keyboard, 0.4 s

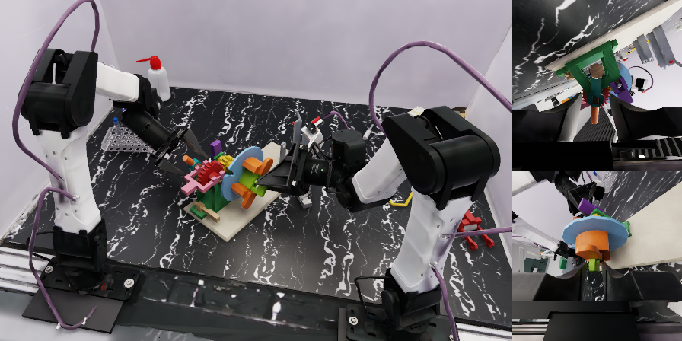R 25 607 605, -90 19 39, 36 81 45, 33. L -144 618 665, 73 65 -22, 60 -45 66, 58. Camera 716, 0 69 72, 100 0 0

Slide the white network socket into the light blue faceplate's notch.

R> d37 r2 s21 k4 l3 L> a26 r31 k3 q1 j4
